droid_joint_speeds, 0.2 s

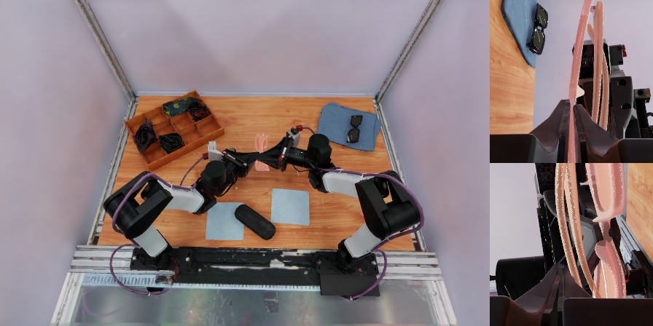R joints 23 92 37 47 -47 88, 294 -17 202, 34 94 -9, -9 -6 -99, 0. L joints -44 93 29 60 -12 -86, 317 -4 176, 84 -53 -7, 2 -11 99, 5. Camera -166 12 957, 50 2 -87, 2 -100 -1

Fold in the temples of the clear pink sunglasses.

[-0.03, 0.22, 0.05, 0.18, -0.03, 0.00, 1.00, 0.00, 0.00, 0.01, 0.00, 0.00, 0.00, 1.00]
